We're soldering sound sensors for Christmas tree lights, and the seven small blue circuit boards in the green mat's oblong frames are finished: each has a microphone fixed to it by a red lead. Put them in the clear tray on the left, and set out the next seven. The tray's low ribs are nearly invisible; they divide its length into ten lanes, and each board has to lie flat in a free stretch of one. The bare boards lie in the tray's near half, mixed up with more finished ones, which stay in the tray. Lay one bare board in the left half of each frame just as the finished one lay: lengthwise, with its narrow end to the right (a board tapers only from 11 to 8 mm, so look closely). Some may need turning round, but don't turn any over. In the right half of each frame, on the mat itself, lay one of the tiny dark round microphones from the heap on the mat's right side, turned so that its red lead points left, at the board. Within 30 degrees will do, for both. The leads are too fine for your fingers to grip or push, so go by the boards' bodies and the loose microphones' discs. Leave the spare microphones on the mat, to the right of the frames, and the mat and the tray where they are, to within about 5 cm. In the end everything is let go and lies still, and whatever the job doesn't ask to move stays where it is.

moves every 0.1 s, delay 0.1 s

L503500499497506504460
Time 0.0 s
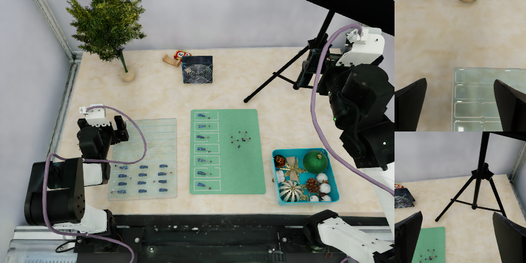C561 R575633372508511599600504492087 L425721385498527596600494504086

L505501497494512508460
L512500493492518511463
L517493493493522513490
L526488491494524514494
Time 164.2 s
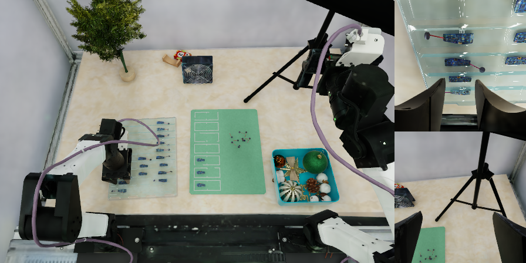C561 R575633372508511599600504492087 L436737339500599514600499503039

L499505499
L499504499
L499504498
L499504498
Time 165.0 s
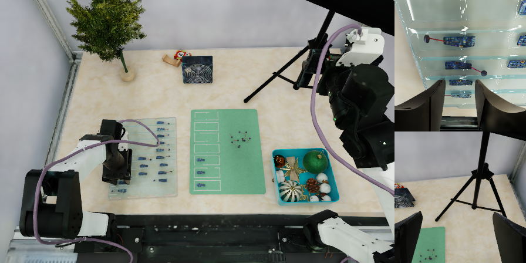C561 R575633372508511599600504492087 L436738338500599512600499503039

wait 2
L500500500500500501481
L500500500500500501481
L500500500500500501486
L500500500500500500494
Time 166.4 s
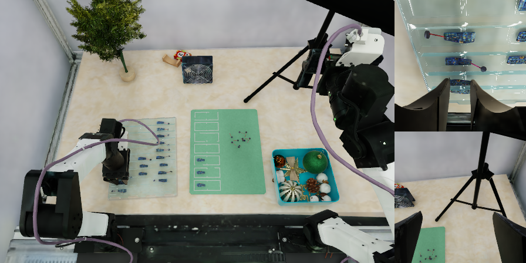C561 R575633372508511599600504492087 L436736338500599511600499503027

L539468519502501500500
L542478518
L539489515498497501500
L526493510497496502500
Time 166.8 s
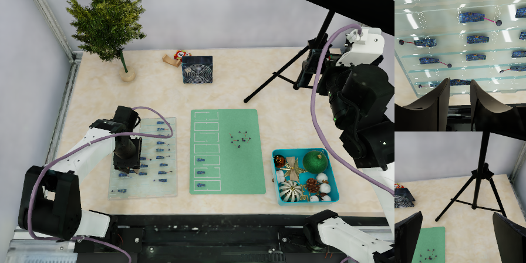C561 R575633372508511599600504492087 L448728345502599514600498498027

L528491514499495502500
L531490517500496502500
L538490520500497502500
L530492516
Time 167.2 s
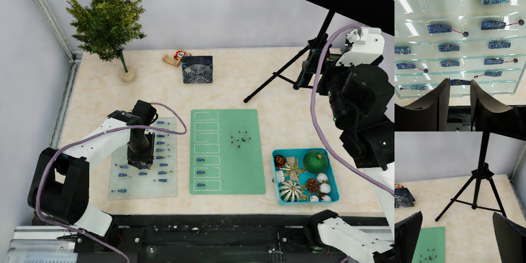C561 R575633372508511599600504492087 L458728349502599512600499499027

L528493516501497501500
L529493516501497502500
L537493520
L531494516
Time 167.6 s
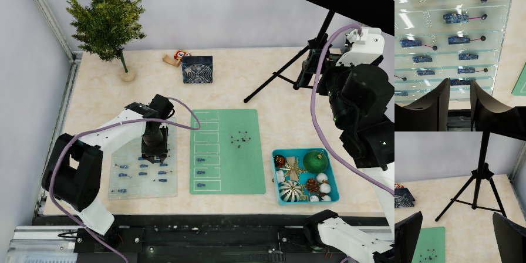C561 R575633372508511599600504492087 L468727354501599512600499499027

L530495515
L529495515500497502500
L537495520
L529495515
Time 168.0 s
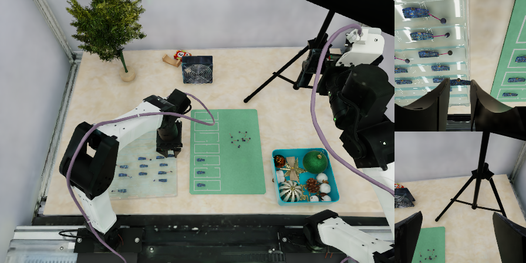C561 R575633372508511599600504492087 L479728359501599512600499499027

L529496514
L529496514500499502500
L536497519
L529498514
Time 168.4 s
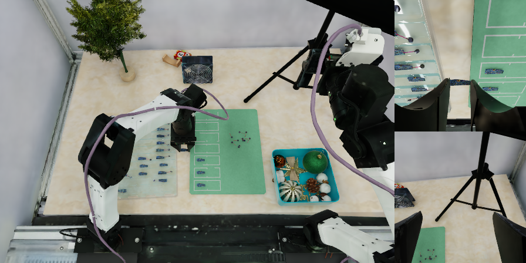C561 R575633372508511599600504492087 L490729364502599512600498498027

L526496510
L522493509499499503500
L522491511
L514500506
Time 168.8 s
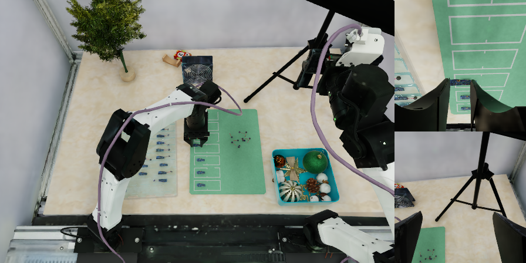C561 R575633372508511599600504492087 L500729369502599512600498498027

L503507499499499503500
L497511497499499503500
L496512498500499503500
L497513499
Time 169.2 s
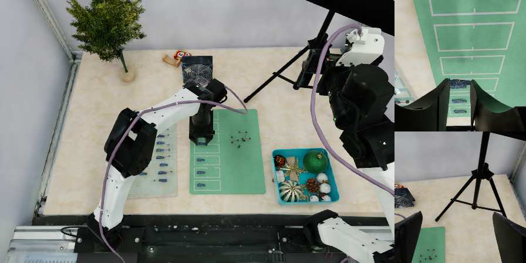C561 R575633372508511599600504492087 L502731370502599511600498497027

L499510501
L500508502
L500508503
L500507502
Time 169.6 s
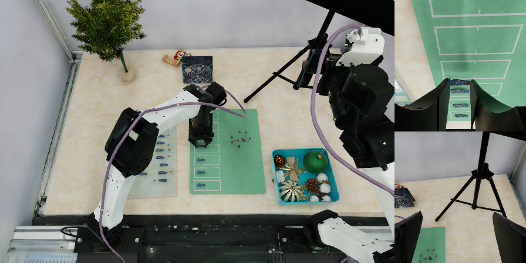C561 R575633372508511599600504492087 L502734369501599511600499498027

L499507502
L499507502
L499506502
L499505501
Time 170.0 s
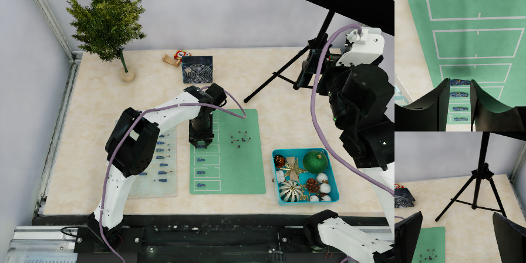C561 R575633372508511599600504492087 L502735369501599511600499498027

L499504501
L499503501
L499502501
L499502501
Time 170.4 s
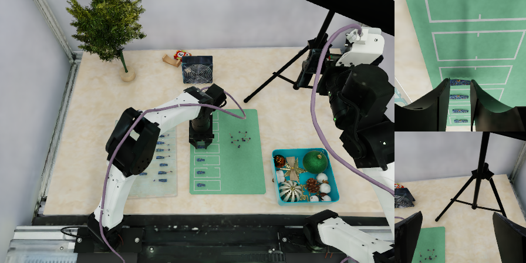C561 R575633372508511599600504492087 L502736369501599511600499498027

L499502501
hold
hold
hold
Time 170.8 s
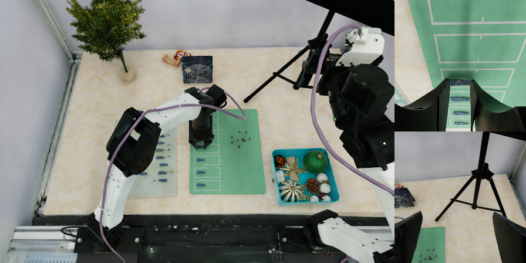C561 R575633372508511599600504492087 L501737370500599512600501498027

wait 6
L501501500
L501502500
L501502500
L501502500
L500502500
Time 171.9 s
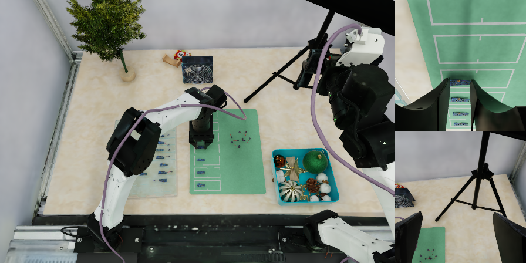C561 R575633372508511599600504492087 L502737370500599512600501498027

L500502500500500500514
L500502500500500500513
L500502499499500500511
L499502499
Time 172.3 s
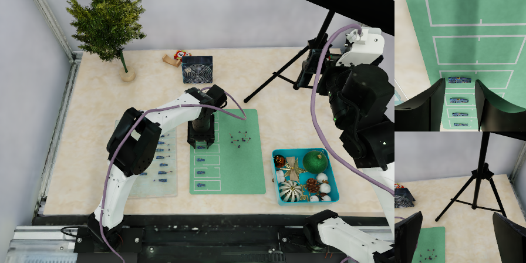C561 R575633372508511599600504492087 L502737370500599513600500498039

L499501499
hold
L500493500
L501486501501500499500
L501480501
L501473501
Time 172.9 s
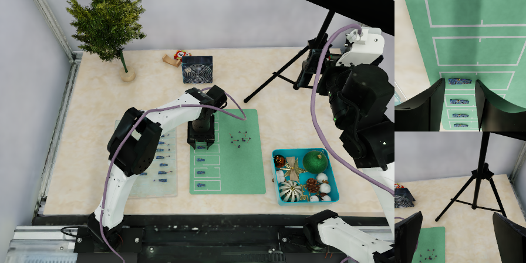C561 R575633372508511599600504492087 L502737370499599512600501498040

L494465498
L487460495501499499500
L473463488
L463464484
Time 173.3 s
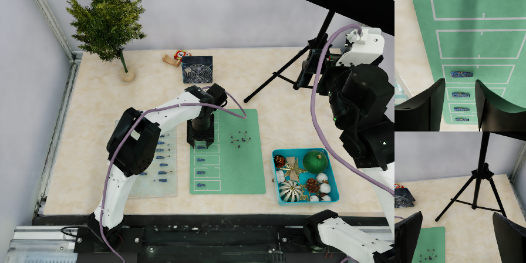C561 R575633372508511599600504492087 L501734369499599511600502498040

L454470481
L464476490502499498500
L466480492503499497500
L467484492504500496500
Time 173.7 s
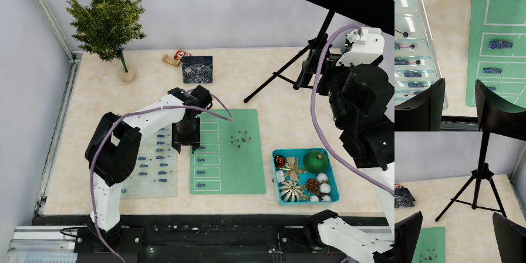C561 R575633372508511599600504492087 L489729362497600509600503501040

L460485486503501497500
L469483492504501496500
L471483494505501495500
L470488492505501495500
